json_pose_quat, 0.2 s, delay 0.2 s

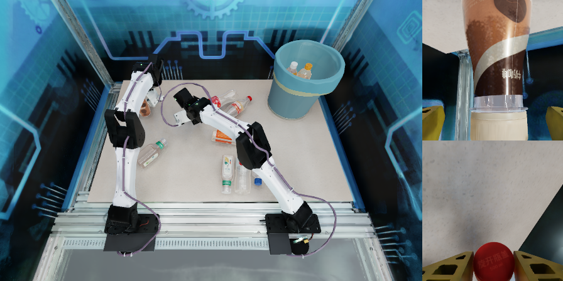R 495 73 83, 66 1 -75, 68 41 61, 29. L 551 352 161, 32 69 -65, -91 42 1, 80. Camera -116 0 852, 50 0 -86, 0 -100 -1
{"right": {"position": [0.495, 0.073, 0.083], "rotation": [0.292, 0.506, 0.787, 0.197], "gripper": 0.029}, "left": {"position": [0.551, 0.352, 0.161], "rotation": [0.351, -0.487, 0.767, 0.226], "gripper": 0.080}}

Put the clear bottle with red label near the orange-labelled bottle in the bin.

{"right": {"position": [0.503, -0.008, 0.201], "rotation": [0.290, 0.707, 0.593, 0.255], "gripper": 0.000}, "left": {"position": [0.544, 0.347, 0.170], "rotation": [0.346, -0.490, 0.765, 0.235]}}
